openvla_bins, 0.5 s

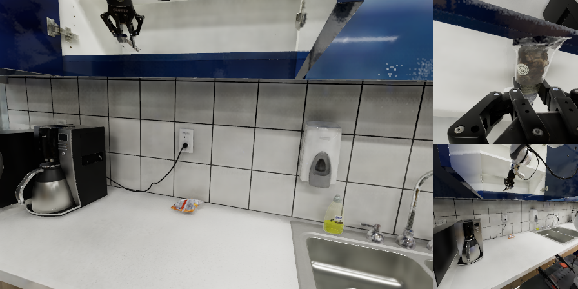R -307 -352 736, -7 73 68, -100 -4 -6, 28. Camera 483, 5 -98 -17

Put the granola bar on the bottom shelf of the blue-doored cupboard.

137 142 159 129 128 128 1
